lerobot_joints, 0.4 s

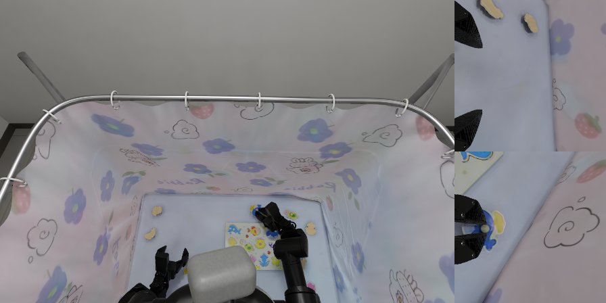R joints 8 -15 4 -121 17 53 46, 435 -179 64, 55 42 -72, 61 -79 1, 12. L joints 61 37 -1 -143 32 20 26, 251 230 88, 76 -8 -64, -10 -99 0, 88. Camera 77 -24 1343, 49 1 -87, 1 -100 0
{"right_j1.pos": 8.4, "right_j2.pos": -15.0, "right_j3.pos": 4.2, "right_j4.pos": -121.0, "right_j5.pos": 17.1, "right_j6.pos": 52.9, "right_j7.pos": 45.8, "right_grip.pos": 13, "left_j1.pos": 60.6, "left_j2.pos": 36.8, "left_j3.pos": -1.2, "left_j4.pos": -142.9, "left_j5.pos": 31.8, "left_j6.pos": 19.7, "left_j7.pos": 26.3, "left_grip.pos": 95}

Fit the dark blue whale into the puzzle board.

{"right_j1.pos": 20.6, "right_j2.pos": -7.4, "right_j3.pos": -4.3, "right_j4.pos": -122.3, "right_j5.pos": 7.4, "right_j6.pos": 38.4, "right_j7.pos": 30.6, "right_grip.pos": 0, "left_j1.pos": 60.6, "left_j2.pos": 36.8, "left_j3.pos": -1.2, "left_j4.pos": -142.9, "left_j5.pos": 31.8, "left_j6.pos": 19.7, "left_j7.pos": 26.3, "left_grip.pos": 95}
